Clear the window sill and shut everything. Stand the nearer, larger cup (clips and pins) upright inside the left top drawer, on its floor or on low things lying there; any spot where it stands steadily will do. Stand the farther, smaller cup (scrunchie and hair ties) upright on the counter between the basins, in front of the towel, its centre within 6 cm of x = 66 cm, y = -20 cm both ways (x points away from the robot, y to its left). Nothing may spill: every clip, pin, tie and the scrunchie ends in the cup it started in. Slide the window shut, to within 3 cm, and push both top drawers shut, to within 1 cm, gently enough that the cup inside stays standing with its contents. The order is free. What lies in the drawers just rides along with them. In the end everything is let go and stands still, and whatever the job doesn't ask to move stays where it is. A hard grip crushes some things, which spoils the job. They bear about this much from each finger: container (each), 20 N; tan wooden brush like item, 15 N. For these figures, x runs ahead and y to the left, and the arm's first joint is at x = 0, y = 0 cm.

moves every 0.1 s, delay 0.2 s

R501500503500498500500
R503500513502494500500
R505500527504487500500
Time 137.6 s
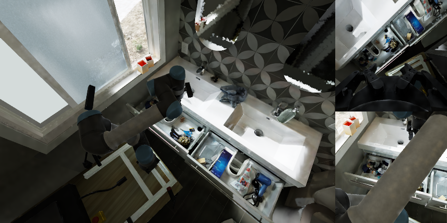C558 R513702377504600500515499401085

R506500543506480500500
R506500557507473500500
R503501570508467499500
R498503581510462499500
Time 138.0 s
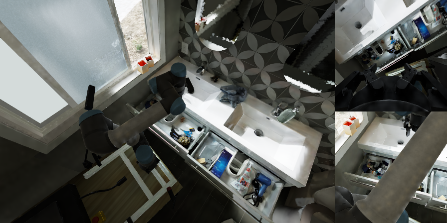C558 R515702388504600506533505406085

R490505592511458499500
R481507599513456498500
R471509604514454497500
R459511605514453497500
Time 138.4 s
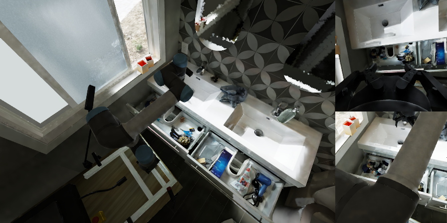C558 R514703419499598520573514433085

R448514605514452497500
R437516601515453497500
R430518594516455497500
R424519585516458497500
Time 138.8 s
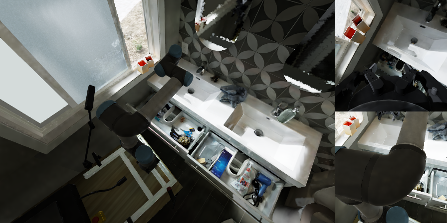C558 R499706457487593534598518490085

R422520574515461497500
R424520562514464497500
R430519550513469498500
R440517538511475499500
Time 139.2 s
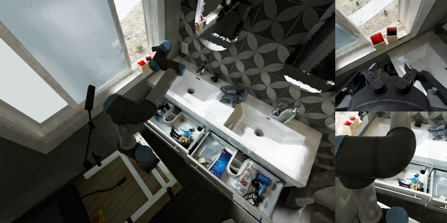C558 R471713488470586541589510544085

R453513526508482500500
R471509515504489499500
R487505507502495500500
R496503502
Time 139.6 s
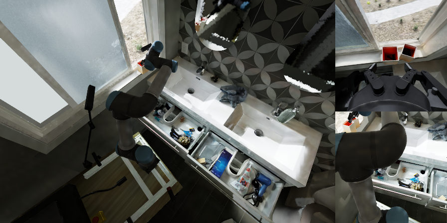C558 R451717501459581542572501569085

R499503500
R499503500
R499503500
R499503500
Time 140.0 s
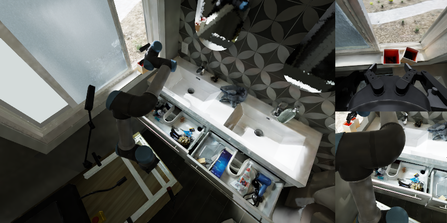C558 R449718502458581542570500571085

R500503499
R500502499
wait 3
R494512508
R484533521
R479542525
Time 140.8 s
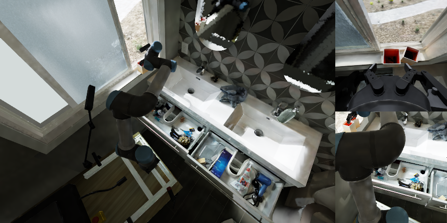C558 R449719502458581541570500571085

R486528515
R495509504
hold
hold
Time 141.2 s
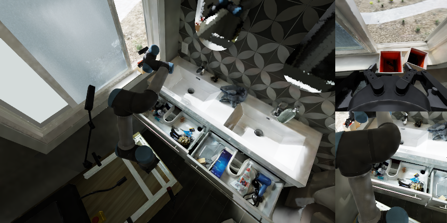C558 R443729509458581541570500571085

hold
R500500500500500500485
R500500500500500500485
R500500500500500500486
hold
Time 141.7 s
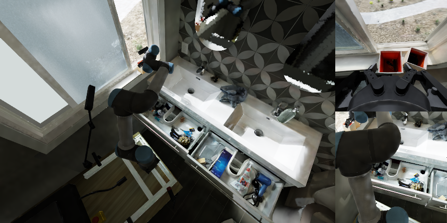C558 R443729509458581541570500571077

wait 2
R500500500500500500507
R500500500500500500507
R500500500500500500506
hold
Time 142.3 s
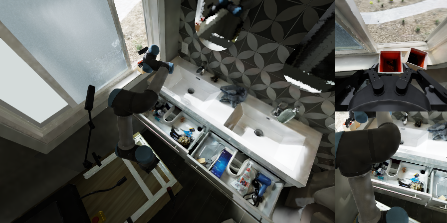C558 R443729509458581541570500571074

R500500500500500500493
R500499500500500500493
R500499500500500500493
hold
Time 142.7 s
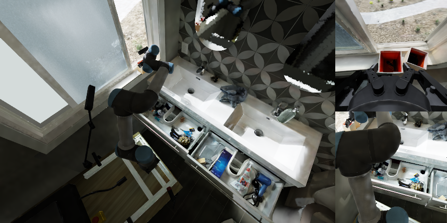C558 R443729509458581541570500571073

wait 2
R501491500
R502483499
R509467486
R516455473
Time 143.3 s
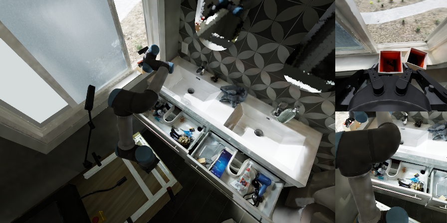C558 R444728509458581541570500571069

R522450461501492500500
R523453457501485500500
R525457454501479500500
R526458453501479499500
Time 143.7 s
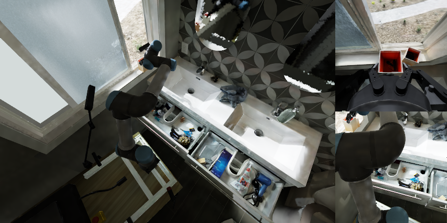C558 R449715499455581538566501575069

R526459453501479499500
R526458453501479500500
R517471471501487500500
R508485488502495500500
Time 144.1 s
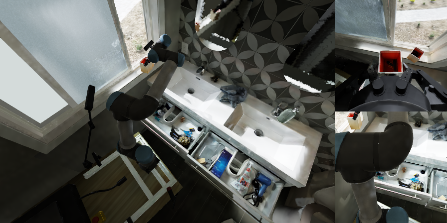C558 R458701482447581524544502590069

R501497500
R500497499
R500497499
R500497499
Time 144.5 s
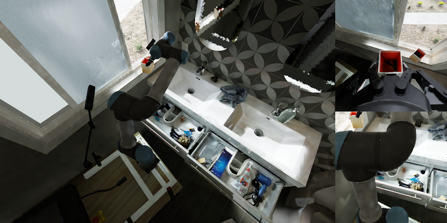C558 R461697477445581521536501593069

R500497500
hold
hold
hold
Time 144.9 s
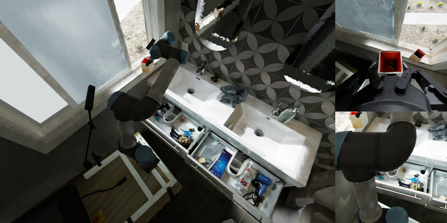C558 R461696477445581521536500593069

hold
R503505499
R511518497500498499500
R522537494499495497500
R532557489499492495500
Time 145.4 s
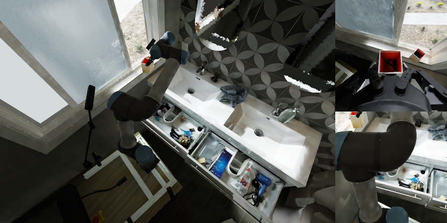C558 R462697477445581521536500593069

R539575483499490495500
R543589474499487495500
R544597463498485496500
R542604452498483497500
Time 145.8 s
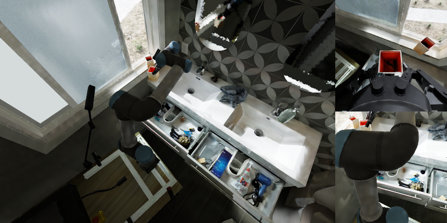C558 R473718472448584515526499596069

R537607442498483498500
R529606433498482500500
R520600427498481501500
R510591423498481503500
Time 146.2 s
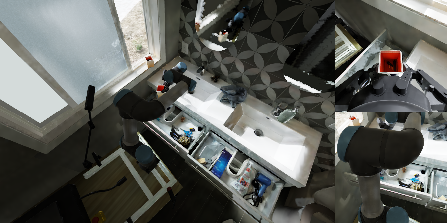C558 R488755453449586503506500600069

R502581423498482504500
R494570426499484505500
R490558433499485505500
R487545443500488505500
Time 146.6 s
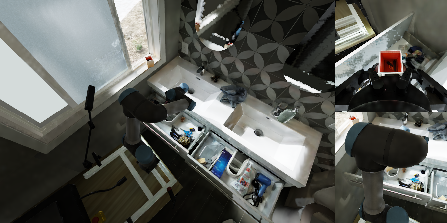C558 R491787426448584489482501598069

R489531457499491504500
R492519473500494503500
R496509488499497502500
R499504496
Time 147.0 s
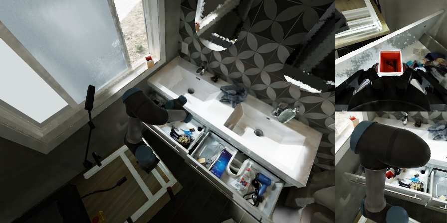C558 R488802407445582482468500595069

R499502499
hold
hold
hold
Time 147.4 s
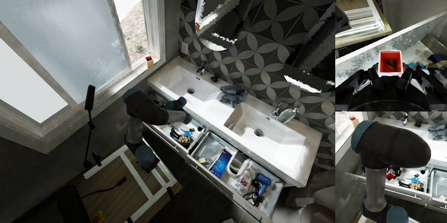C558 R487804405445581481467500594069

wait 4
R501514501
R502545502
R501572500
R498567498
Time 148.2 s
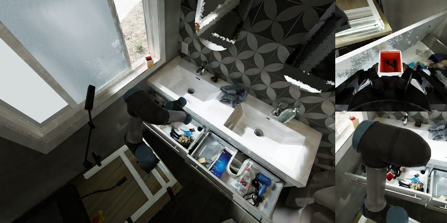C558 R487807405444581480467500594069

R497535497
R499509499
hold
hold
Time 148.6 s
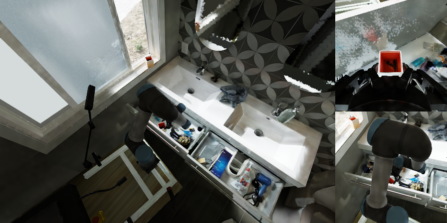C558 R487826405444581480467500594069

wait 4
R500499500501500500516
R500499500501500499516
R500497500500500499515
R500496500
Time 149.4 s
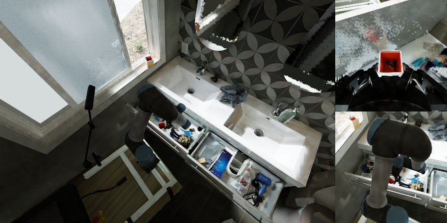C558 R487826405444581480467500594077

R504483502
R508472503
R505455512501502500500
R499448519501504499500
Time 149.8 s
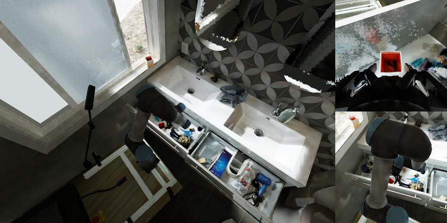C558 R487823405445581480467501594085

R494445530500509499500
R491449536499512498500
R489453542499515498500
R488455544500515497500
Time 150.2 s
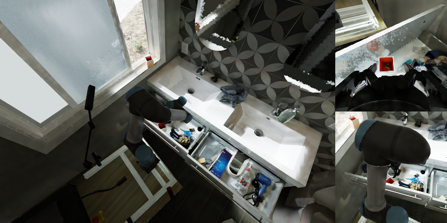C558 R487805412444581484474501596085

R488457545500517497500
R488457546500517497500
R487458547499518497500
R487459548499518497500
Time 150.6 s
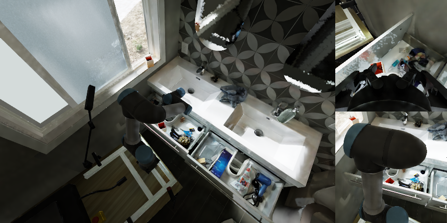C558 R482789428444583494494503600085

R486460549499519497500
R487460550500519497500
R486461550500520497500
R486461550500520497500
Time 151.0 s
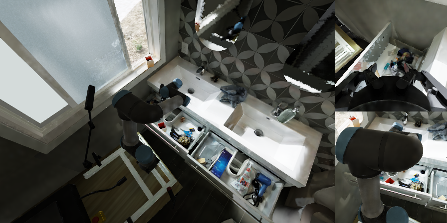C558 R478775445447585506518505598085

R486461550500520497500
R487461550500519497500
R486463550499520498500
R486465550499520498500
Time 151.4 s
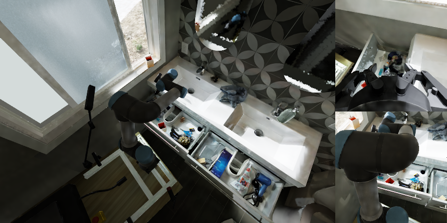C558 R473761463454587518543504590085

R486466551499520497500
R486466551499519497500
R486466551499518497500
R486466551499518498500
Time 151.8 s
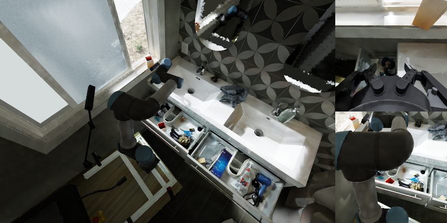C558 R468748482463589528564503577085

R486467551499517498500
R486468551499517498500
R486469551499516498500
R486469551499516498500
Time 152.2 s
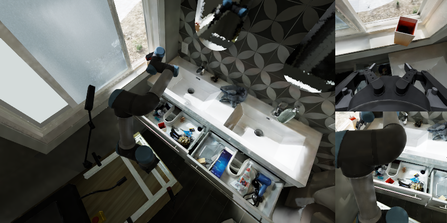C558 R463735500473590534580502560085

R485469551499515498500
R485469550499514498500
R490482532499508499500
R496494513499503500500
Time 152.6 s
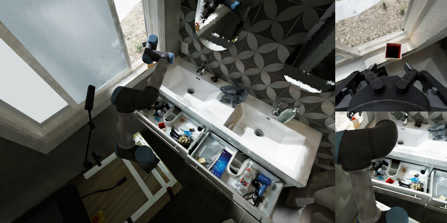C558 R458722519482591538591500542085

R500502500
R500501501
hold
hold
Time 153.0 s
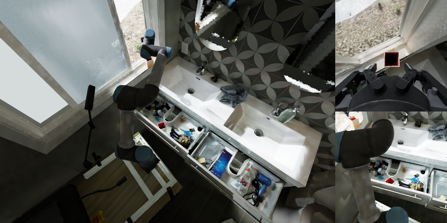C558 R456719524485591538593500538085

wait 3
R498515507
R495541520
R493552525
R495534516
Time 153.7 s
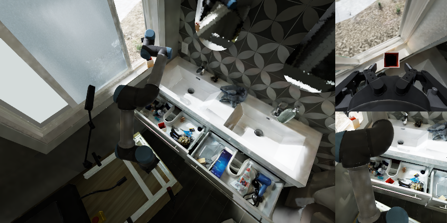C558 R456722526485591538593500538085

R498511504
hold
hold
hold
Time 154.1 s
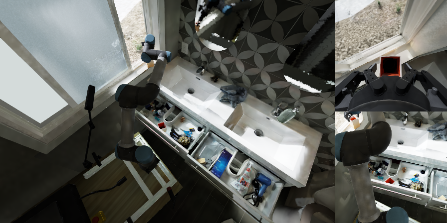C558 R455733531485591538593500538085

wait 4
R500499500500500500476
R500499500500500500476
R500499500500500500478
R500499500500500500494
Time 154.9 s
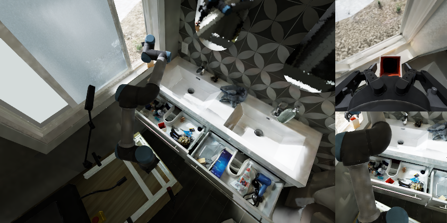C558 R455733531485591537593500538075

hold
hold
R500491500
R501483499
R509468486
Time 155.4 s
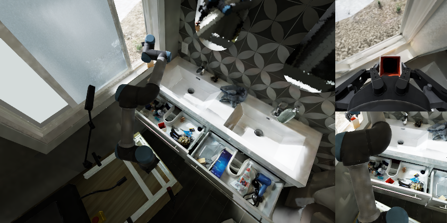C558 R455733531485591537593500538061

R516458473
R514467477
R506485490
hold
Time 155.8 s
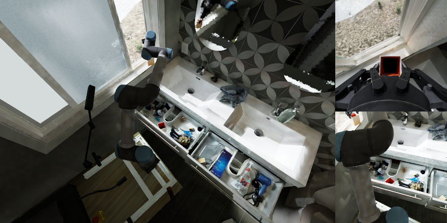C558 R458722526485592537593500538061

hold
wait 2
R510501499500502500500
R537506496500506500500
R576513489500511500500
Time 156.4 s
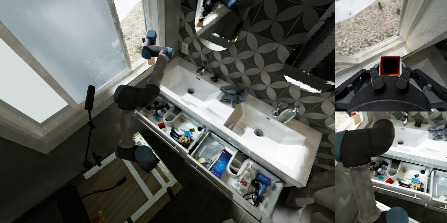C558 R459720524485591537593500538061

R614520477500517500500
R643527461500522500500
R597518470500515500500
R606521457500517500500
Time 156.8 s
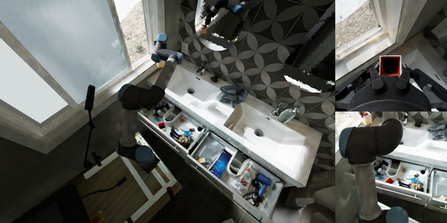C558 R489726519490592539597500523061

R626527435500522500500
R610524442500520500500
R605524429501520499500
R613529407500523499500
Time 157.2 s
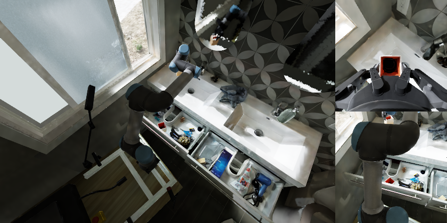C558 R532736500500592540600501498061

R597525417500520500500
R583524412500520500500
R580528396500522500500
R569523409500519499500
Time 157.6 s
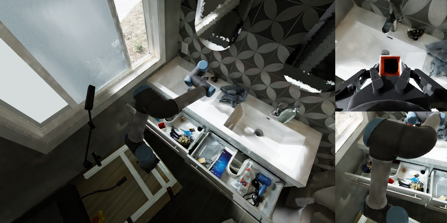C558 R568745471510592539596500473061

R553521414500517500500
R545522411500518500500
R550526389500522500500
R532518416500516499500
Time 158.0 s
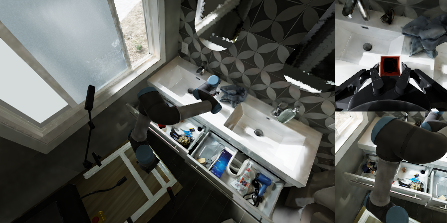C558 R591754438519592535587500451061

R518511448500510499500
R507505478500504500500
R502501495
hold
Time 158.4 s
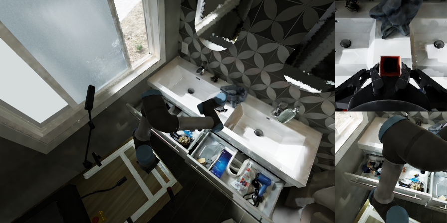C558 R603761410526591531576500435061

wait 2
R501503500
R500511500
R500515500
R500512500
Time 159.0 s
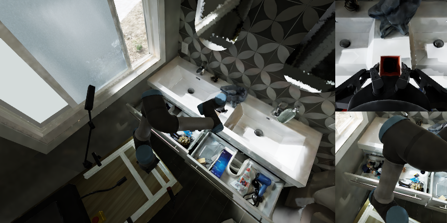C558 R603761409526591531576500435061

R500506500
R500504500
R500504500
R500503500
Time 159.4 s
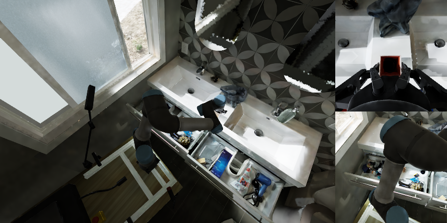C558 R603764409526591531576500435061

hold
hold
hold
R500500500500500500524
R500499500500500500524
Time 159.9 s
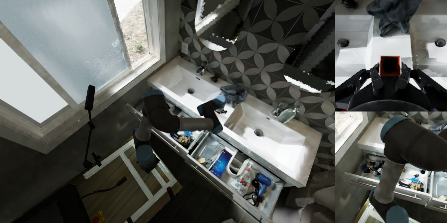C558 R603765409526592531576500435061

R500498500500500500522
R500496500500500500509
R498482498
R496469496
